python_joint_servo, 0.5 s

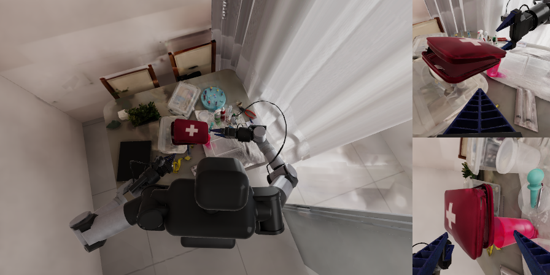R joints -35 -39 32 -73 -124 55 -101, 416 -22 139, 23 93 -28, 9 -30 -95, 102. L joints 44 72 -12 -133 39 -18 94, 257 203 179, 75 -59 -29, -62 -78 0, 0. Camera 34 20 1237, 30 0 -95, 3 -100 0
right.servo_j([-0.603, -0.677, 0.560, -1.271, -2.168, 0.964, -1.770])
right.gripper.move(0.102)
left.servo_j([0.776, 1.248, -0.214, -2.327, 0.682, -0.308, 1.640])
left.gripper.move(0.000)

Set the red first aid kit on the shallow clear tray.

right.servo_j([-0.701, -0.470, 0.474, -0.835, -2.279, 1.203, -2.097])
right.gripper.move(0.103)
